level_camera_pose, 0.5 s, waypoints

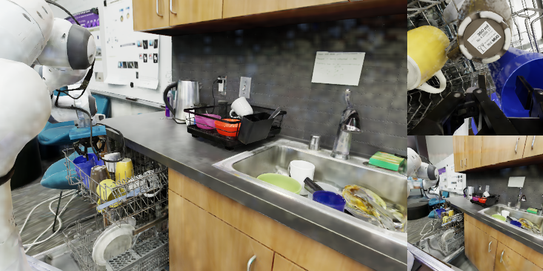R -493 425 1012, 5 99 9, -92 8 -39, 40. Camera 318, 1 28 96, 100 -3 0
R377606503505599509408508461040

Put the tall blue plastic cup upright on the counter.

R377607505505599512409509460040
